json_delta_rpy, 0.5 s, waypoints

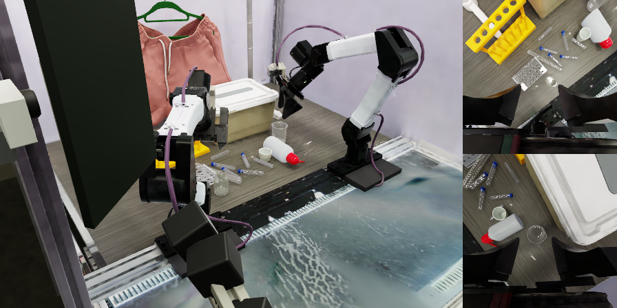R 266 -207 135, 37 60 -71, 87 -49 4, 76. L 164 172 167, 56 -44 -70, -62 -79 0, 87. Camera -684 659 723, 71 -48 -52, -57 -82 0

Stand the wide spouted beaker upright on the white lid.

{"right": {"position": {"x": -14.0, "y": -20.9, "z": -30.9}, "rotation": {"roll": 9.6, "pitch": -2.9, "yaw": -7.6}, "grip": 0.87}, "left": {"position": {"x": 0.0, "y": 0.2, "z": 0.2}}}
